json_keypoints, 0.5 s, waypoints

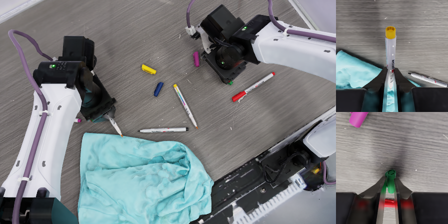R 272 -260 15, 17 2 -99, 19 -98 1, 13. L 341 61 49, 3 -5 -100, 3 -100 5, 9. Camera 146 0 759, 16 -10 -98, -53 -85 0
{"right": {"points": [251.9, -263.1, 132.9, 268.9, -244.3, 14.5, 275.0, -276.4, 14.8]}, "left": {"points": [337.3, 66.1, 169.0, 341.3, 46.4, 49.8, 340.4, 75.1, 48.5]}}

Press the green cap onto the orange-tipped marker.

{"right": {"points": [251.9, -263.1, 132.9, 270.1, -250.5, 14.5, 273.9, -270.2, 14.7]}, "left": {"points": [317.1, 51.2, 200.8, 316.4, 37.0, 81.2, 325.7, 54.7, 80.7]}}
